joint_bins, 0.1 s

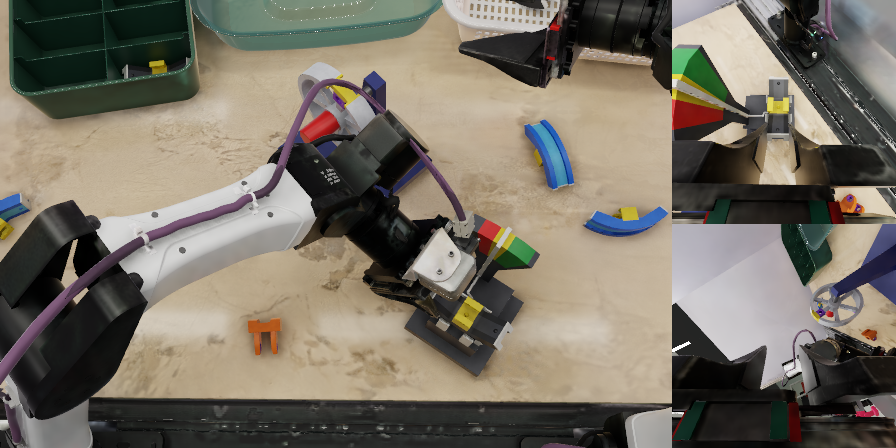R joints 3 93 82 -22 -58 83, 387 -120 317, 39 87 -29, -46 -9 -88, 54. L joints -50 113 79 -28 57 59, 179 -109 95, -49 -73 -48, -83 56 -1, 30. Camera -2 -2 848, 33 1 -94, 1 -100 -1

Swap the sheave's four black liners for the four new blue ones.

128 128 128 128 128 128 161 128 124 132 120 128 128 46
